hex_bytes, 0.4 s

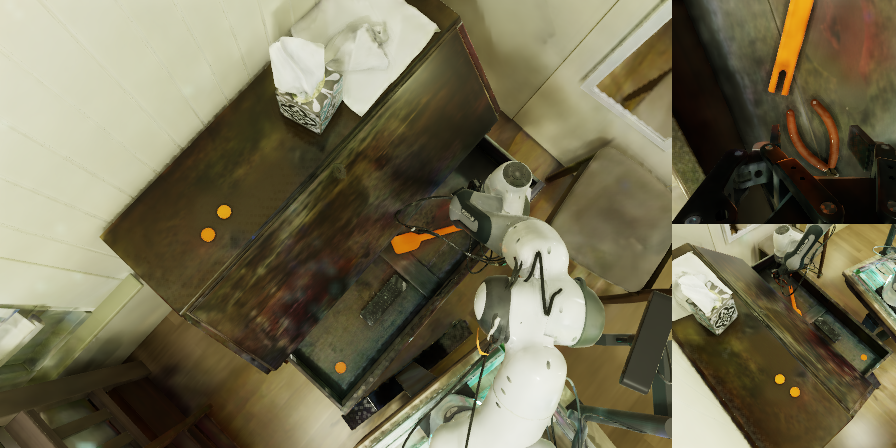R 425 1509 321, 1 100 -1, -50 2 87, 61. Camera 1576, 0 98 18, 100 0 0

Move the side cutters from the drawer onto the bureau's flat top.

77082A7F98227F753C3E7
